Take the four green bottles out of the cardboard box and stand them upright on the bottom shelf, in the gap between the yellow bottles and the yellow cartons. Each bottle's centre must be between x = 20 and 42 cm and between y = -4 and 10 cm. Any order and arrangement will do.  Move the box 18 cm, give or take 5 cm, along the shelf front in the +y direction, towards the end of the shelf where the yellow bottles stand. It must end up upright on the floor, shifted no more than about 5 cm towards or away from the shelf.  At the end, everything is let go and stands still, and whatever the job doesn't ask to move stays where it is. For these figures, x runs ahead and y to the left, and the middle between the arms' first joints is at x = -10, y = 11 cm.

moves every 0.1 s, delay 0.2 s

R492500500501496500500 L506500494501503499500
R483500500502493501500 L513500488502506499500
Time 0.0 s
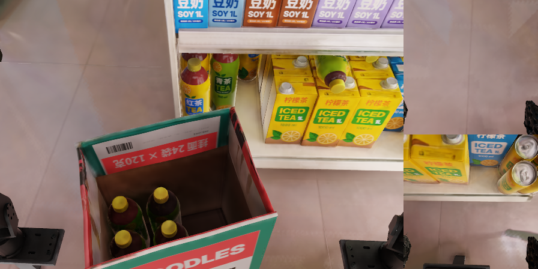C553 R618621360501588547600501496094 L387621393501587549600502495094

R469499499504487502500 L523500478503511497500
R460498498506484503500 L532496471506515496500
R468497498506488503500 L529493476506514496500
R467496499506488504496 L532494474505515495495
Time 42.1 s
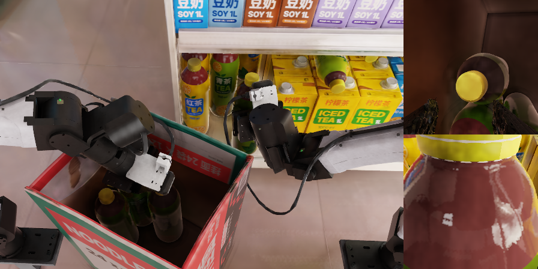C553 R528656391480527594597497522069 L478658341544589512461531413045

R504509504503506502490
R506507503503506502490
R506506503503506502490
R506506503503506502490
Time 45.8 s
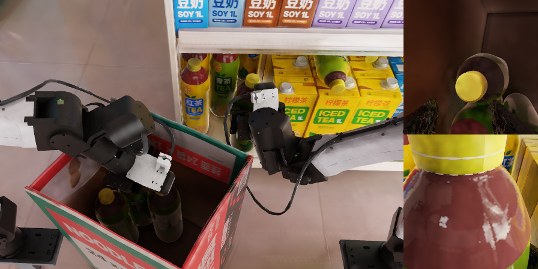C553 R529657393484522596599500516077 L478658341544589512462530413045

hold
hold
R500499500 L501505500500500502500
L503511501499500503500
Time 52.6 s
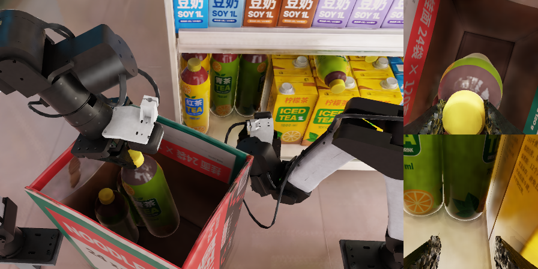C553 R536678392499522597600491503045 L474623331541591496475507403031

R486450467501475508506 L494448469488504479490
R489457470501477506500 L495448469488504479490
R490458469499476504507 L496450470488505479490
R492463468498475501507 L496453472489505480490
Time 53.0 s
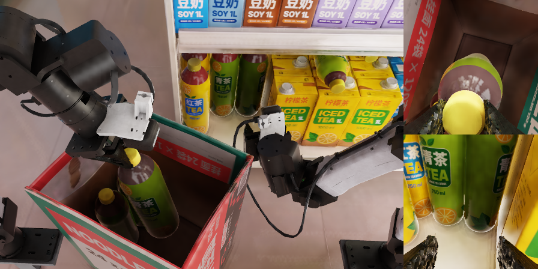C553 R534661384479519596598499522051 L473620329543590495477506403031

R494466469497475499500 L496455473489505481490
R495465469496475499508 L496456473489506481490
R495468469495475497508 L497456474489506481490
R496468471495476497500 L497456474489506481490
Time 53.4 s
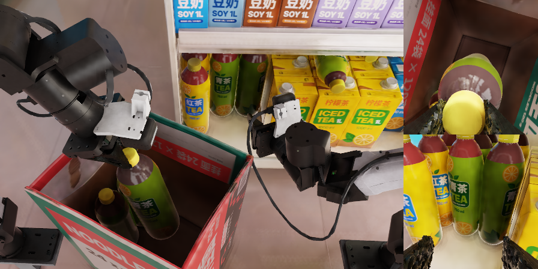C553 R534648378462519591592500539060 L473620329543590495478506403031

R494460472495476499508 L498459474489506482490
R494456470495475500508 L499468476490506485490
R494456469495475500500 L502482480491506490490
R494457466495475500509 L507493485492506495490
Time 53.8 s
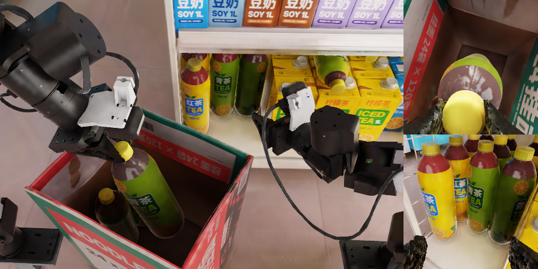C553 R535640374450525583585499552069 L471612327552585493478506403031

R492457463495475499509 L511499490494504497490
R492459462495475499505 L511500493496503498490
R490459459496475500512 L510500496497502498490
R489460456496476500512 L509502498
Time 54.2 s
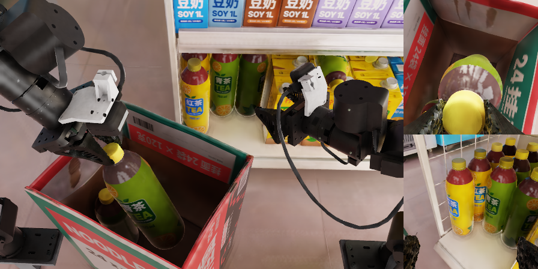C553 R535628368437531571575501566080 L470608323556582487475502403031

R488460453496476500506 L507503499
R483463450497477501500 L504504500
R478470446498477500500 L501504501
R475477445498478499500 L499504501
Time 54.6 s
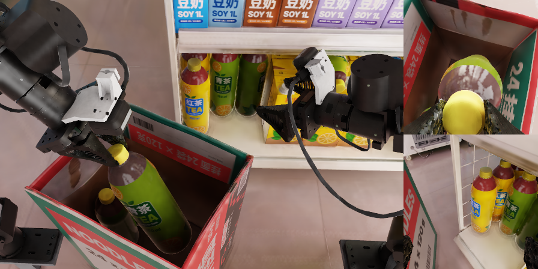C553 R532615359426536557561502579091 L472608322558580484474500404031

R483482458499483500500 L498503501
R482482461499485502500 L499503500
R479482458500486503500 L499502500
R472480451500484504500 L498501500
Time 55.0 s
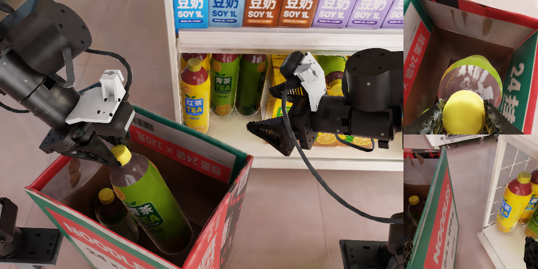C553 R525613348421542544549501587091 L473608322558580484474500404031

R480480462500488505500 L499501501
R481481468500491506500
R478481467500492506500
R471482461500490506500
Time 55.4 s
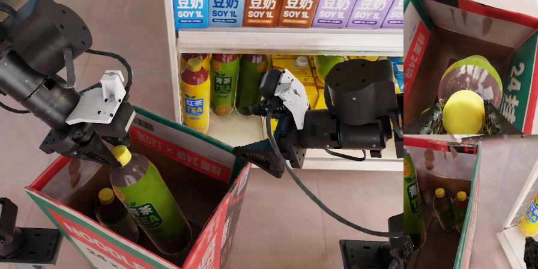C553 R517613338417546532537500593091 L473608322558580484474500404031

R477481469500492507500
R477483473499494508500
R473483471499494510500
R465483466499492511500
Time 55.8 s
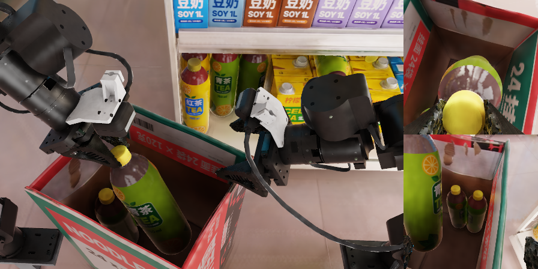C553 R509616330417550526529498596091 L473608322558580484474500404031

R471480472498494512500
R472477478497496514500
R474474481497497516500
R472474481497496516500
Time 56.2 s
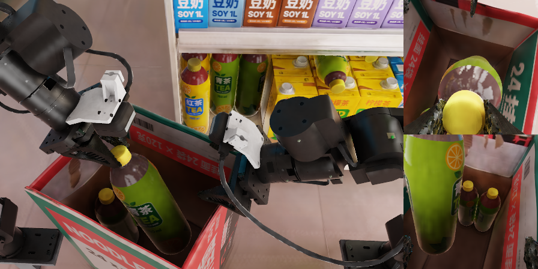C553 R502622324418553522523496597091 L473608322558580484474500404031

R474476481497496515500
R477475482496496515500
R482472482496496515500
R484471483496497514500
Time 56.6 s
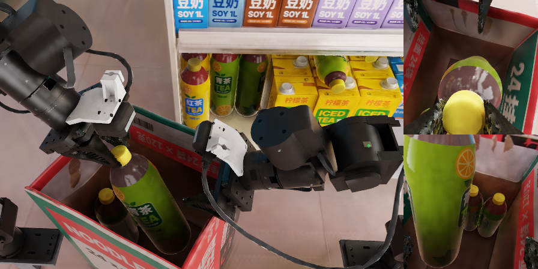C553 R496625322417552521522496598091 L473608322558580484474500404031

R485472483496496514500
R484474483496496514500
R484474483496496514500
R484475482496496513500
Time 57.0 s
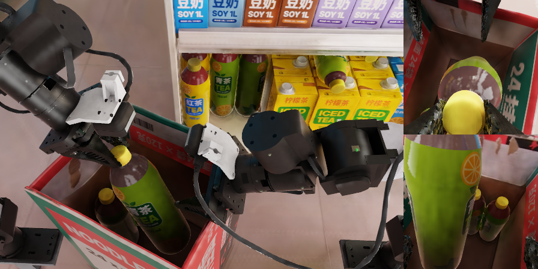C553 R493625322416551520522497598091 L472608322558580484474500404031

R486476482496496513500
R488474483496496513500
R491472483496496513500
R492473483496496512500
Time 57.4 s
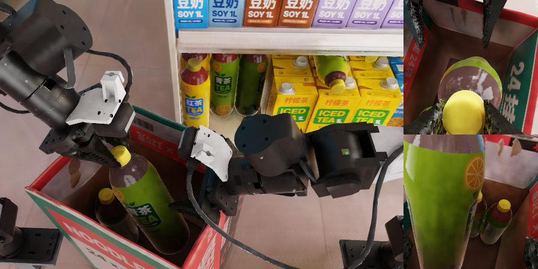C553 R491626322416550520521497598091 L472609322557580484474500404031

R492474483496496512500
R492474483496496512500
R493475486496497511500
R496479492497498509500
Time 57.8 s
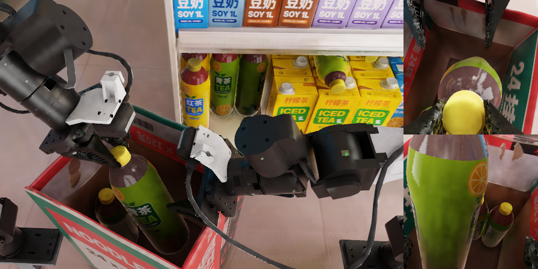C553 R490625320414548519520498598091 L472609322557580484474500404031

R498483496498499507500
R499487497499499505500
R501490498499499503500
R502493499
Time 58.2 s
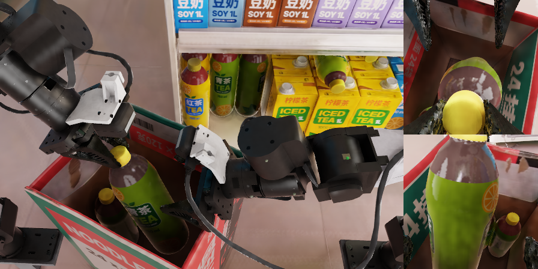C553 R488622318411543517520501598091 L472609322557580484474500404031

R503495500
R502496500
R501498501
hold
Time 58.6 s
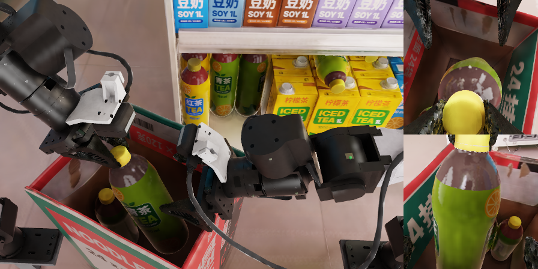C553 R488620318410541516519502598091 L472609322557580484474500404031

hold
R500502501
R501502501
R501503501
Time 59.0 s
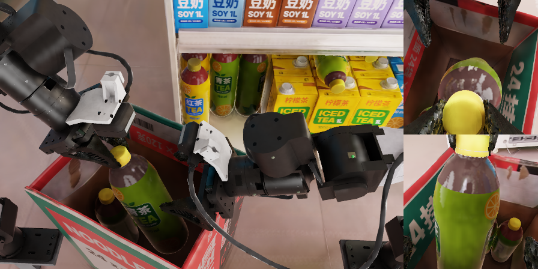C553 R488619318410540516519502598091 L472609322557580484474500404031

R501503501
R501503501
R501503500
R501503500
R494507500499500498500
R487511501498501496500
R478516500496501494500
R471525500494501492500
R469535501493501489500
R471537503493502488500
R475532504494502490500
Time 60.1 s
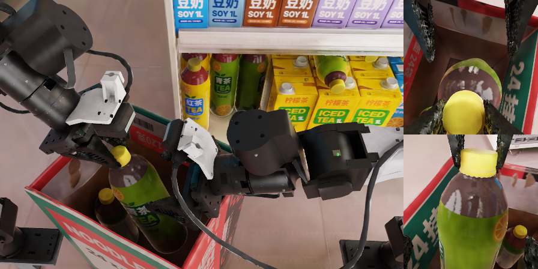C553 R481620317410542514518506598091 L472609322557580484474500404031

R480529504494502491500
R488525504496501492500
R493521504497501493500
R497519504498501494500
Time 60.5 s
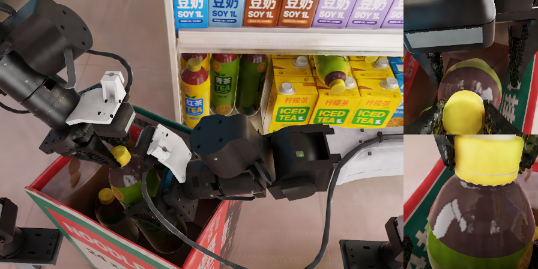C553 R474624317413547513520510598091 L472609322557580484474500404031

R497518504499501495500
R497519504499502495500
R497519504499502495488
R498517504499501495488
